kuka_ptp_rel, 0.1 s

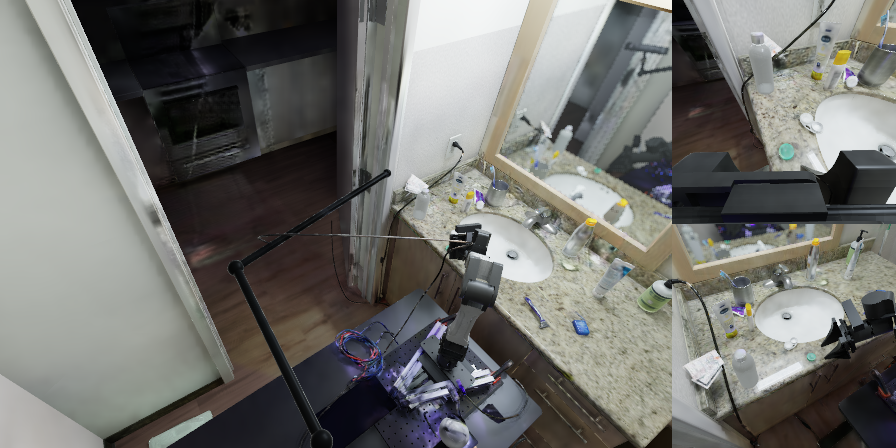R joints 34 94 51 9 -27 -16, 320 294 45, 37 79 -49, 90 -43 -1, 47. Camera -613 -234 1185, 39 58 -72, 83 -56 0

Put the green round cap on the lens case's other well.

PTP_REL {A1 0.05, A2 1.40, A3 1.25, A4 0.18, A5 -0.72, A6 -0.61}
GRIP(47.8)
